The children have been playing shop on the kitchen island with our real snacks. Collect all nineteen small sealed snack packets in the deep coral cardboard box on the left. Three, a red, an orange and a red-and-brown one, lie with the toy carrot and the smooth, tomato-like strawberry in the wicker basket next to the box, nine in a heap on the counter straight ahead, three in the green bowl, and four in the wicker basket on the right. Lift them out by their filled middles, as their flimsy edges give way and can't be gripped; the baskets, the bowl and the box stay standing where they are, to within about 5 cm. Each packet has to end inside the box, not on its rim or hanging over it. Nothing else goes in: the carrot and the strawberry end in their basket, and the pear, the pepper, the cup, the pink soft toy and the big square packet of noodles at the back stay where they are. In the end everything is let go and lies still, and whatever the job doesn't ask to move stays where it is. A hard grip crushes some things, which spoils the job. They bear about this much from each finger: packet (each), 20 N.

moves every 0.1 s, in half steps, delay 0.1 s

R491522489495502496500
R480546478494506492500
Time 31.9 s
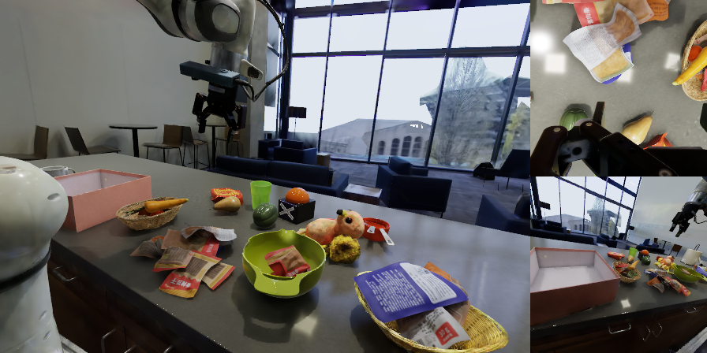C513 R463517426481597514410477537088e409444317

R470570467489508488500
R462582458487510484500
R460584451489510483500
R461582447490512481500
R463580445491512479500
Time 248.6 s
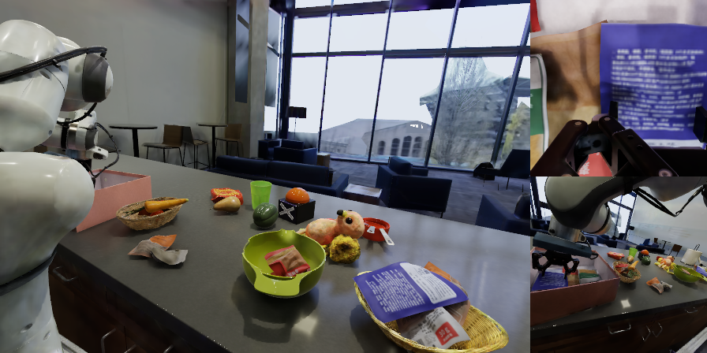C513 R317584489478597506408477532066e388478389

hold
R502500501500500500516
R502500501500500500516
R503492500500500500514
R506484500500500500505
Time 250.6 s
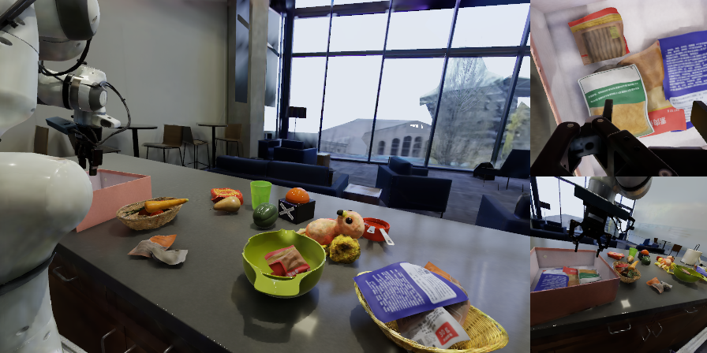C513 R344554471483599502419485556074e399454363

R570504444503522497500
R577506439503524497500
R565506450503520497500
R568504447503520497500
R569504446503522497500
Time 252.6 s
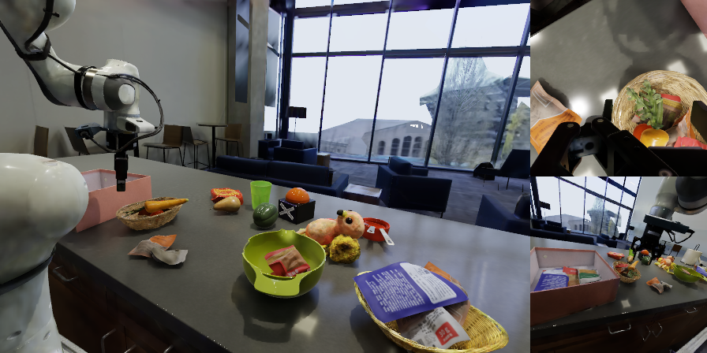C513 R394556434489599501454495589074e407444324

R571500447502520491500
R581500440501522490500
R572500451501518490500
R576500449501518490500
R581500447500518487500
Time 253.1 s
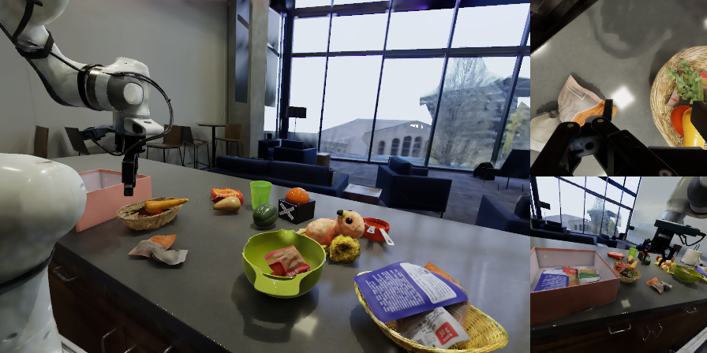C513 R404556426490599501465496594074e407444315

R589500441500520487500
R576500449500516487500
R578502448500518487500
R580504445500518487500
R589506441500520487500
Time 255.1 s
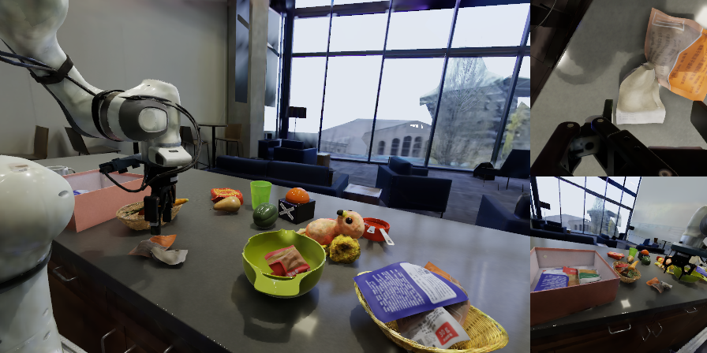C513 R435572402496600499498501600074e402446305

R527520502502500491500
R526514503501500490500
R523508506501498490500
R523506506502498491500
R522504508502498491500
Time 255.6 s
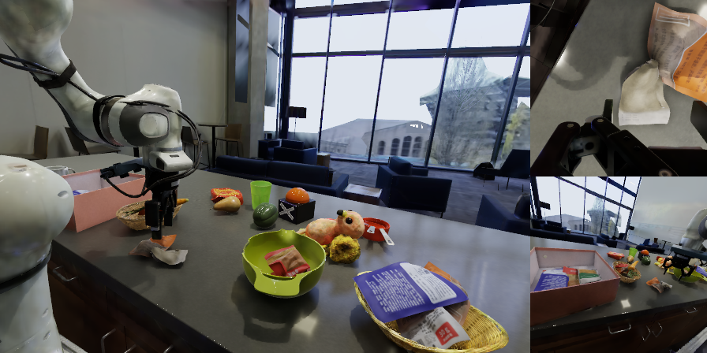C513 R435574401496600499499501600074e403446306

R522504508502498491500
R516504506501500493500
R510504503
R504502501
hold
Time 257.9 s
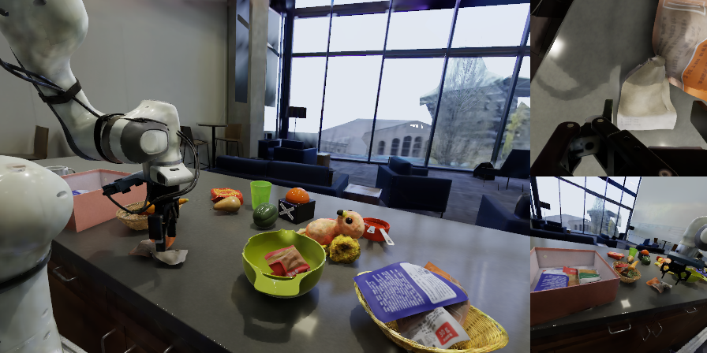C513 R437582401500600500498500600074e405444314

R496522499
R496524499
R496524499
R497524497
R497524497
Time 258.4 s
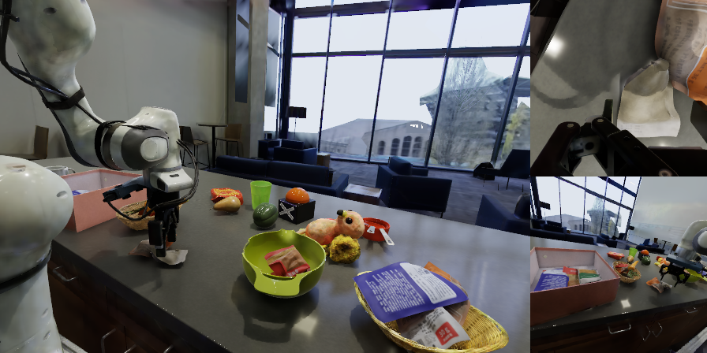C513 R437586401500600500498500600074e407444318

R497524497
R497522497
R496522499
R496522499
R496524499
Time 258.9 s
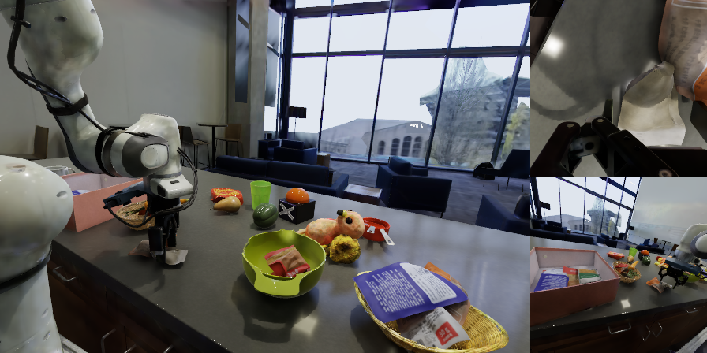C513 R437590401500600500498500600074e408444322

R497520497
R497514497
R497508497
R498504499
hold
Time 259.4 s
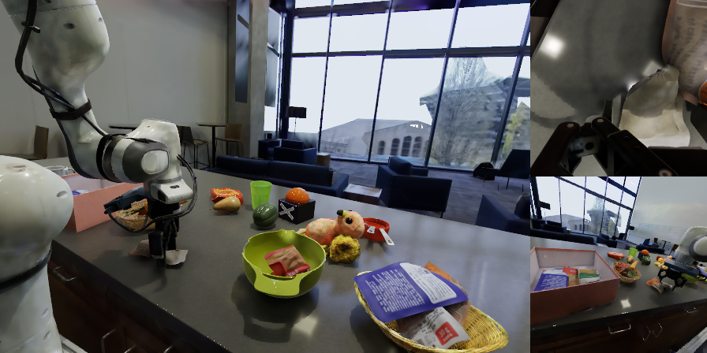C513 R437592401500600500498500600074e409443325

hold
R498502499500502500486
R498502499500502500486
R497502500500502500488
hold
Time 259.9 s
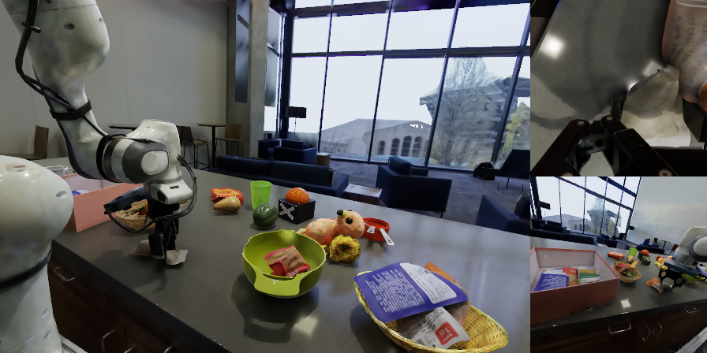C513 R437592401500600500499500600060e409443325

hold
hold
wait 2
R500500500502500501506
R500498500502500501506
R500500500500500500506
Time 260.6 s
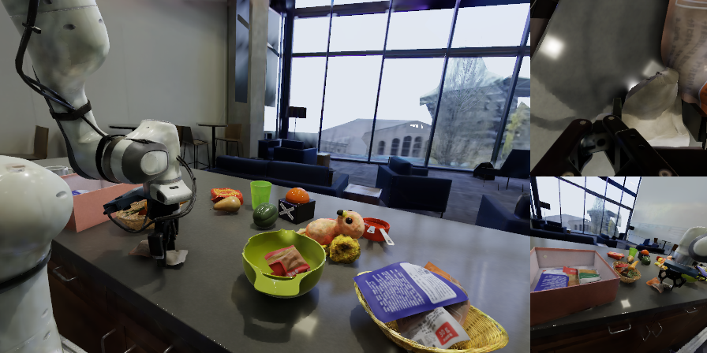C513 R437592401500600500500500600064e409443326

hold
R501498498500498500493
R501498498500498500493
R501498498500498500495
hold
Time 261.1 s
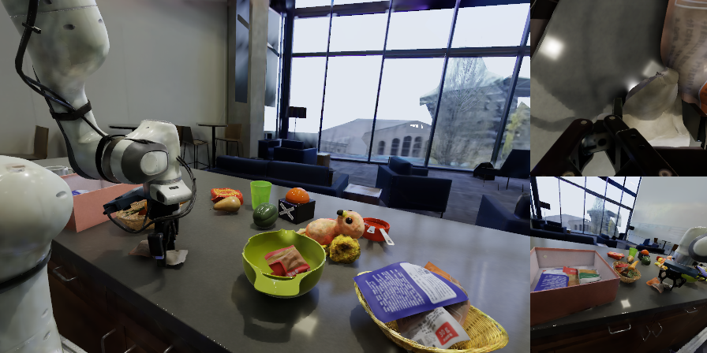C513 R437592401500600500500500600059e409443326

hold
hold
R501498498500498500505
R501500498500498500505
R501498498
hold
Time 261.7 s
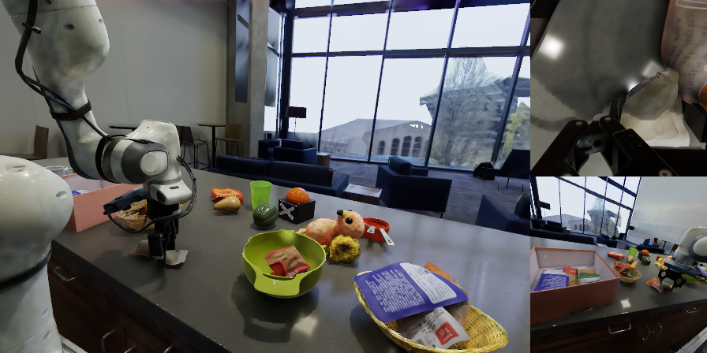C513 R437592401500600500499500600065e409443326

R501498498500500500494
R501500498500500500494
R501500498500500500495
R500500500
R500500500
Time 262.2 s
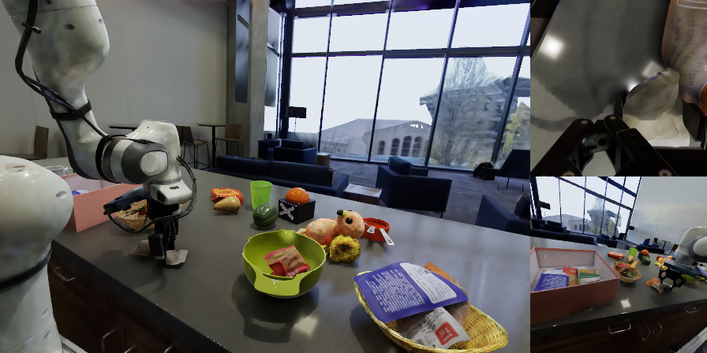C513 R437592401500600500499500600058e409443326

hold
R500498500500500500505
R500498500500500500505
R498498499500500500505
R498500499
R498500499500500500494
R498500499500500500494
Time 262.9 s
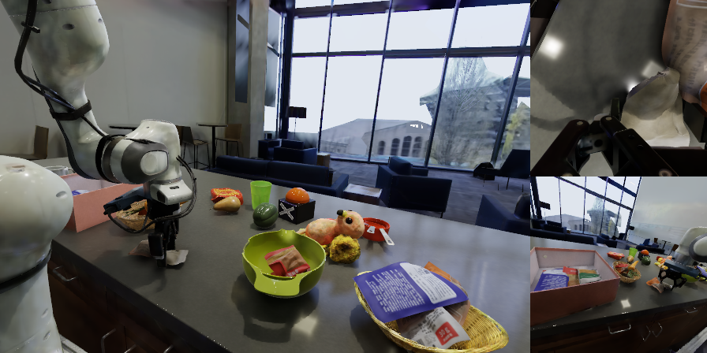C513 R437592401500600500499500600062e409443325

R500500500500500500495
hold
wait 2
R499500502500500500505
R499500502500500500505
R499500502500500500505
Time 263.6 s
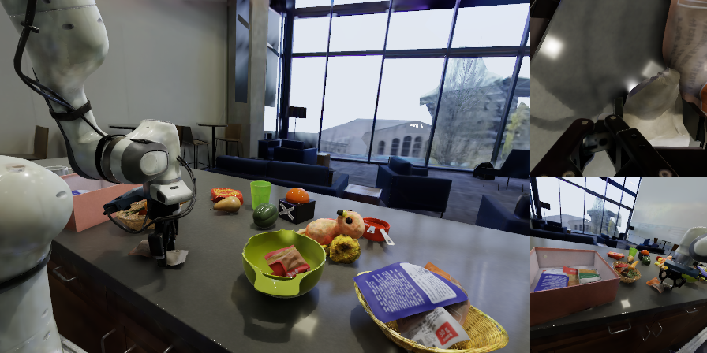C513 R437592401500600500499500600061e409443325

hold
R499500502500500500494
R499500502500500500494
R499500502500500500495
hold
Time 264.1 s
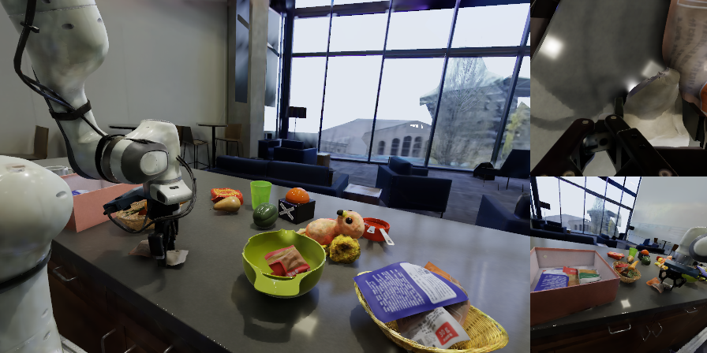C513 R437592401500600500499500600057e409444324

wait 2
R500482500
R500462500
R500432500
R499406502
R500384503
R500374503
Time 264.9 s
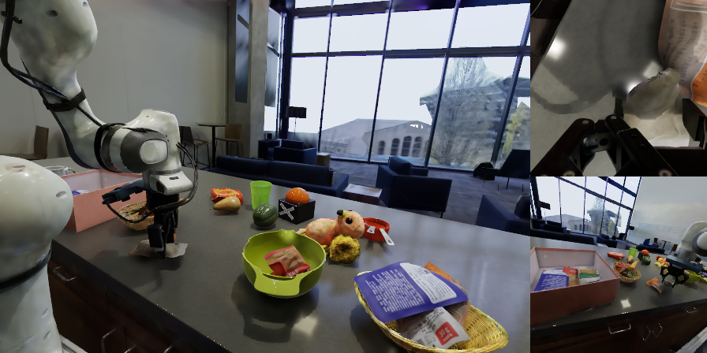C513 R437583401500600499499501600057e405444315

R499404502
R500440500
R498472499
R500492500
hold
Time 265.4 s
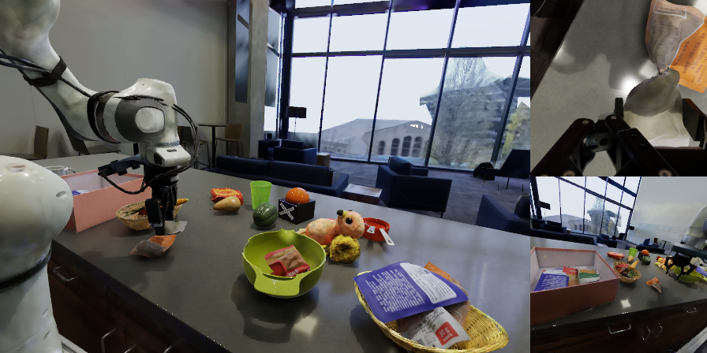C513 R437571401501600502499499600057e401447302

hold
hold
hold
hold
R502500504
R502498504
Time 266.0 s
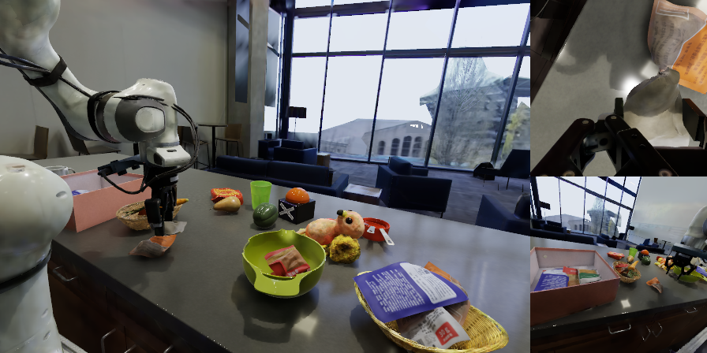C513 R437571401500600500499500600057e401447303

hold
hold
hold
R486486517500496500500
R470474532503490500500
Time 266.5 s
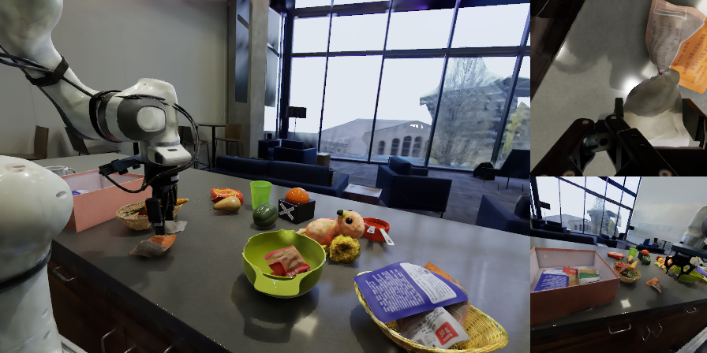C513 R437571401500600500498500600057e401447304

R447452557503480500500
R427438577504474501500
R422438581504472501500
R424442578504472501500
R432450571504474501500
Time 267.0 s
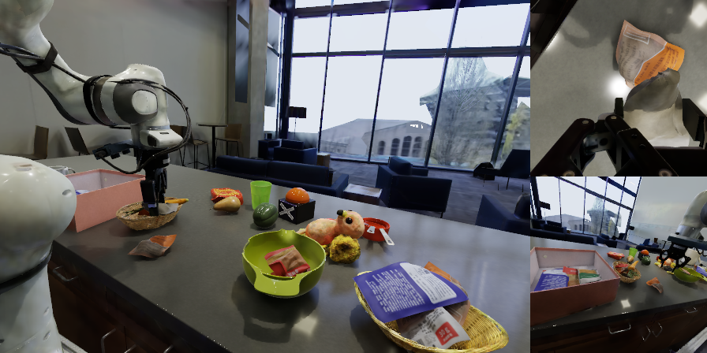C513 R426560413502600503484497599057e401447305

R452468551502482501500
R452474551502482501500
R447478557502482501500
R439474566502478501500
R449482554500484503500
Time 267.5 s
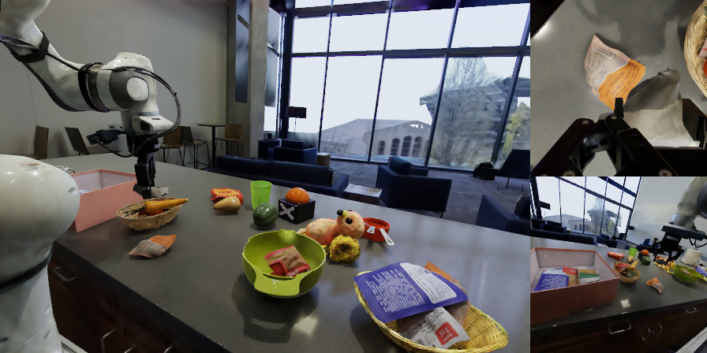C513 R417554424503600505472496596057e403445309

R447486557500482503500
R446492562502482501500
R437492569502478501500
R447496557502484501500
R446500562503482500500
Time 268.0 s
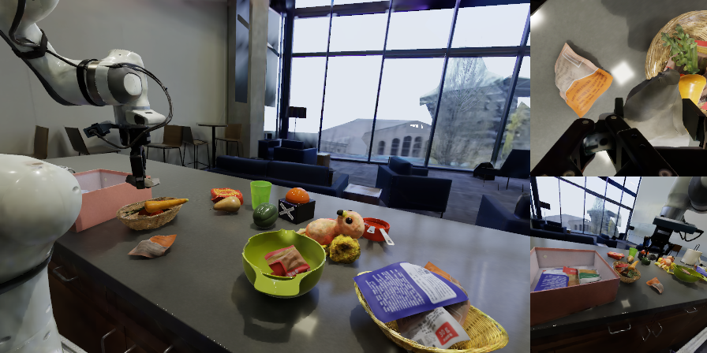C513 R407551434502600506461495592057e404444318

R446502567503482500500
R439502576506478500500
R453502565506482500500
R453504568505482497500
R452504572505480497500
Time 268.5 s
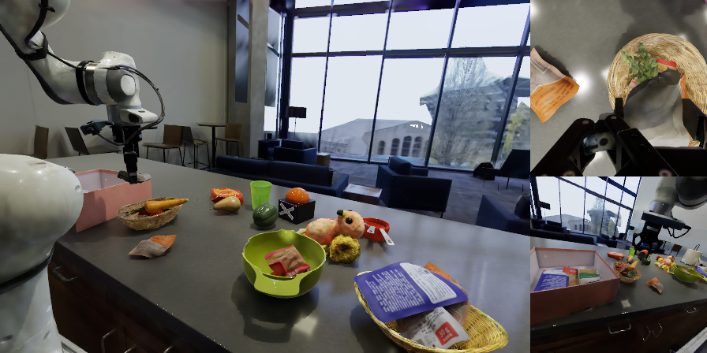C513 R396551444500600507452495587057e404444327

R446504583507478495500
R458504569507482495500
R455506572507482495500
R454506576508480494500
R445504584508476494500
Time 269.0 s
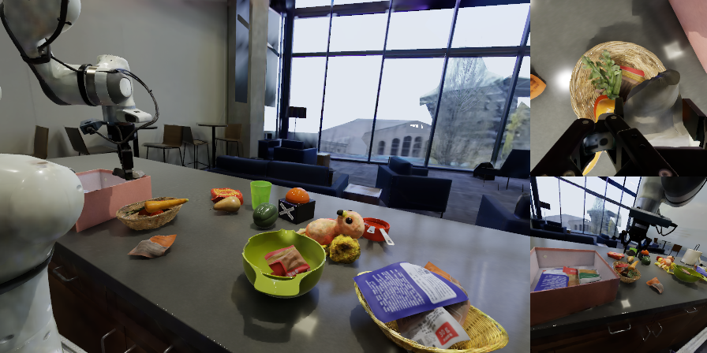C513 R387551454500600508442494582057e405445338

R458504569507482495500
R455504572507482495500
R454504576506480492500
R445502584506476492500
R455504569505482494500
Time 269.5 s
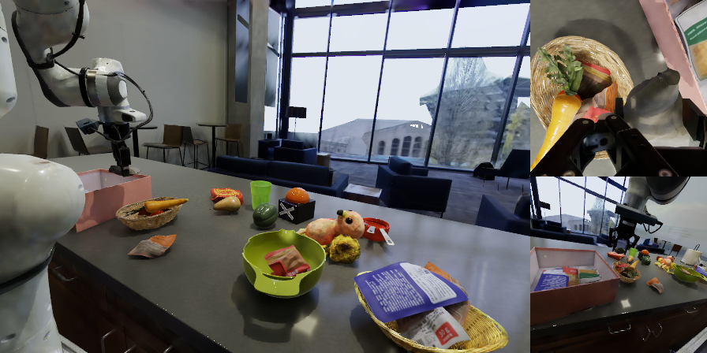C513 R377551466501599511433493574057e405447349

R452504570505480494500
R452504572504480493500
R444502579505478491500
R456502565504482493500
R453504568504482493500
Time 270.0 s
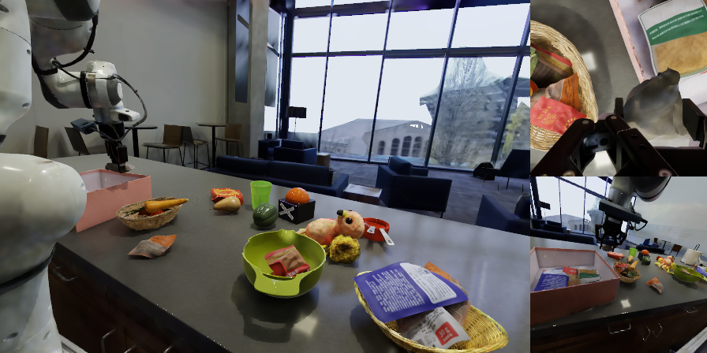C513 R367551477501599513425492566057e404451360

R451504571504480493500
R444502579505476491500
R453502565504482493500
R451504568504480493500
R450504573505480491500
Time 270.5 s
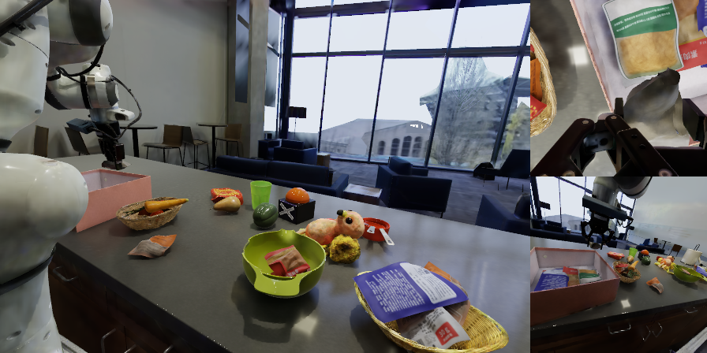C513 R358551487501599515418492557057e402457370

R442504582505476491500
R452504567505482491500
R451520568505482491500
R452536570505480491500
R447546576506476490500
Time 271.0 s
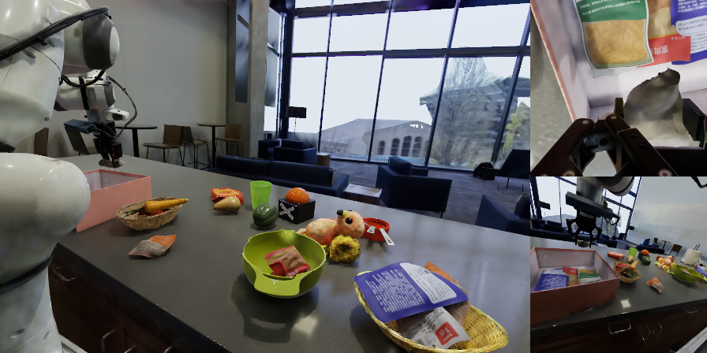C513 R349553497501599516412493547057e398465380

R461540562505482491500
R470556551505482491500
R481568541506480490500
R485582537507478488500
R487564531508482491500
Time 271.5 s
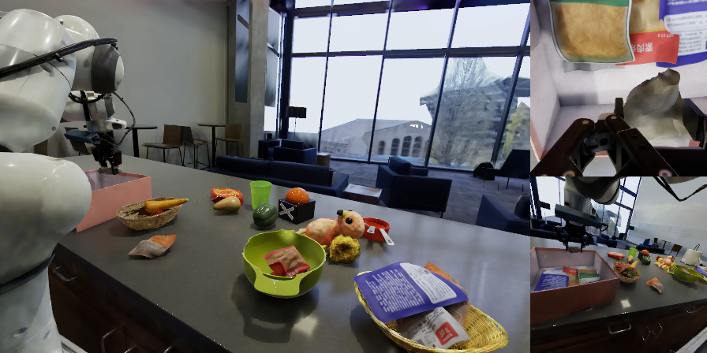C513 R344564504502599516407496537057e395475388

R487570528509488492500
R489570525511492493500
R492570522511494493500
R493566520509496495500
R494546516508496494500
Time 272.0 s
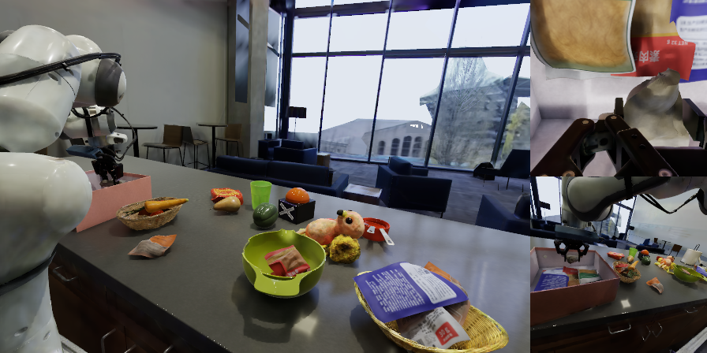C513 R342577506502599516406496534057e394480392

R494536516509498495500
R494528516509498495500
R494526516509498495500
R494526516509498495500
R494526516509498495500
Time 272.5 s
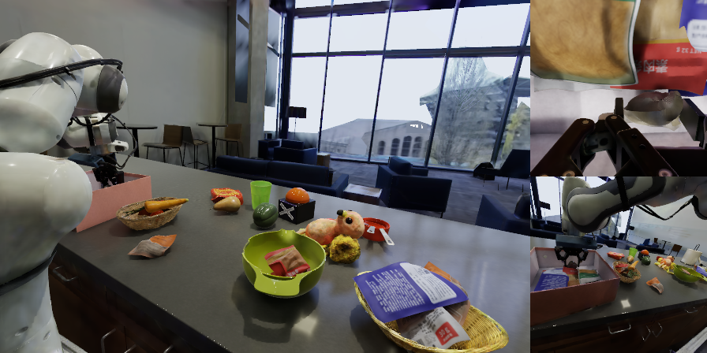C513 R342583506501599516406496533057e393483394

R494524516509498492500
R496524515509498492500
R494524516511498493500
R493518515509498495500
R494514513509500495500
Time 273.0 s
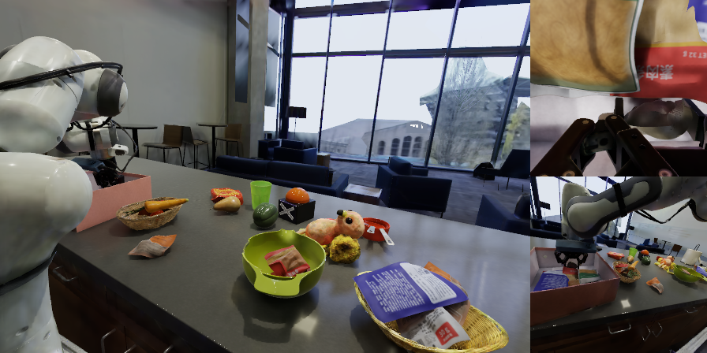C513 R342587506502599516406496533057e393485395

R495508512509500495500
R497504513509500495500
R495504512508500494500
R495504512508500494500
R495504509507500495500
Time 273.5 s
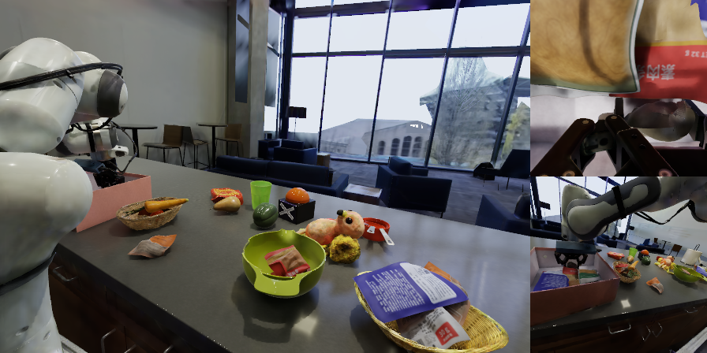C513 R342588507503598517405497532057e392486395

R495504506505500497500
R499502504
hold
hold
hold
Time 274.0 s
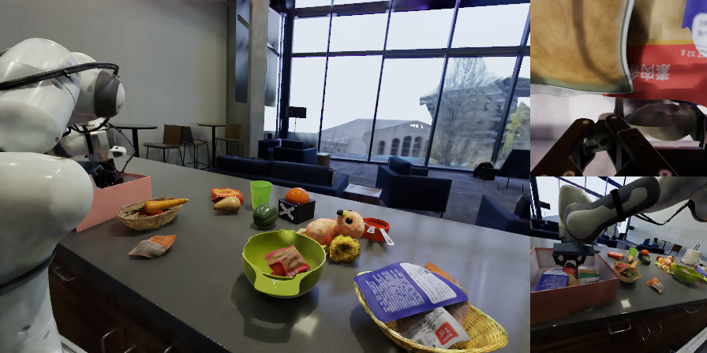C513 R341588508504598520405498532057e391486395

hold
hold
hold
R501498498499500502516
R500498497499500502516
R501488496499500502514
